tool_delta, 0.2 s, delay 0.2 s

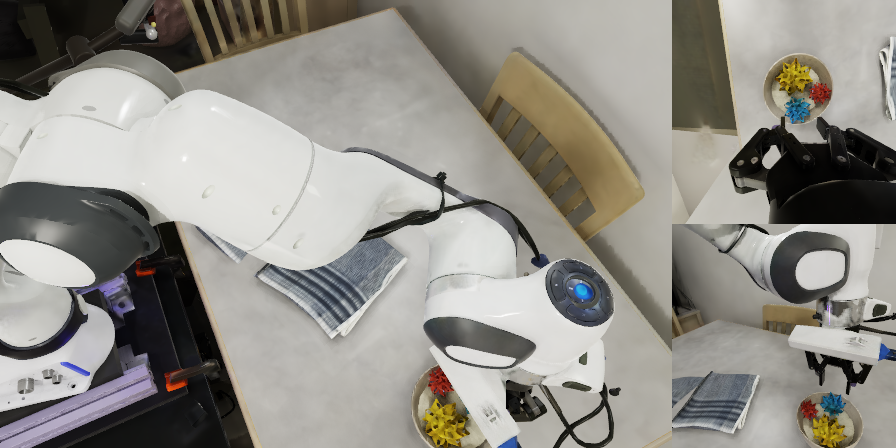R 232 795 201, 0 100 0, -46 0 89, 58. Camera 931, 0 85 52, 100 0 0

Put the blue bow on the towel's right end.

R502501549500500494501
